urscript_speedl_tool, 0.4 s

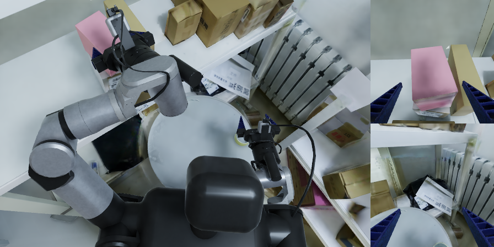R 303 1029 416, -8 27 96, 100 -1 9, 103. L -189 607 467, -57 37 73, 80 7 59, 103. Camera 1416, 2 94 35, 100 -2 0

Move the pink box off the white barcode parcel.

speedl(in_tool([0.000, 0.000, 0.000, 0.00, 0.00, 0.00]), a=5) # right
rq_move(0) # right
speedl(in_tool([-0.033, 0.003, 0.080, 0.00, 0.00, 0.00]), a=5) # left
rq_move(0) # left
